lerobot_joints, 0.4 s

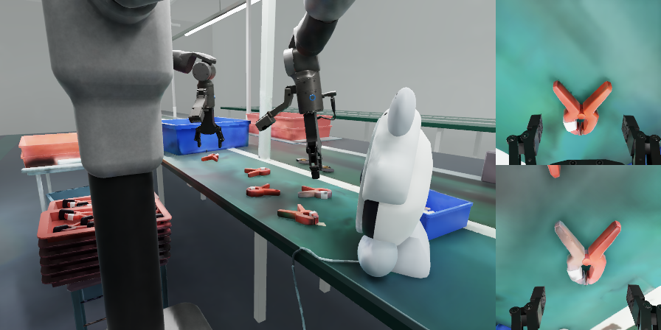R joints 105 33 -123 -102 8 24 65, 405 -169 66, 11 -13 -99, 75 66 0, 72. L joints 63 110 -43 -117 7 5 -68, 341 328 64, 9 11 -99, -75 66 0, 72. Camera -93 -682 242, 50 84 -23, 86 -51 0
{"right_j1.pos": 104.7, "right_j2.pos": 32.9, "right_j3.pos": -122.9, "right_j4.pos": -102.1, "right_j5.pos": 7.8, "right_j6.pos": 24.2, "right_j7.pos": 64.7, "right_grip.pos": 100, "left_j1.pos": 62.7, "left_j2.pos": 110.1, "left_j3.pos": -42.9, "left_j4.pos": -116.6, "left_j5.pos": 7.3, "left_j6.pos": 4.6, "left_j7.pos": -68.3, "left_grip.pos": 100}

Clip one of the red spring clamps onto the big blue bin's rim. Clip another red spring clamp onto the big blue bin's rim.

{"right_j1.pos": 99.7, "right_j2.pos": 31.1, "right_j3.pos": -124.5, "right_j4.pos": -98.4, "right_j5.pos": 6.5, "right_j6.pos": 24.4, "right_j7.pos": 60.5, "right_grip.pos": 100, "left_j1.pos": 68.4, "left_j2.pos": 113.1, "left_j3.pos": -40.9, "left_j4.pos": -114.0, "left_j5.pos": 9.1, "left_j6.pos": 6.5, "left_j7.pos": -61.4, "left_grip.pos": 100}
